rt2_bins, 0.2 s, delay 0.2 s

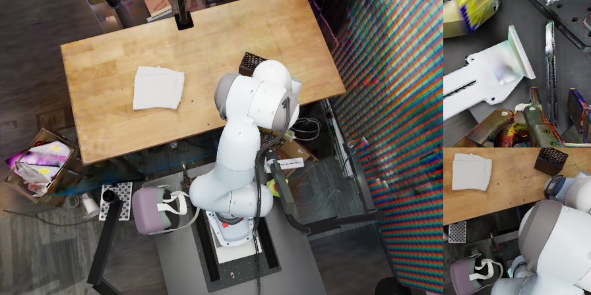R 187 -202 5, -54 41 -73, 61 79 0, 31. Camera -120 58 1422, 25 -6 -97, -26 -97 0

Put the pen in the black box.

0 128 128 125 128 128 128 166
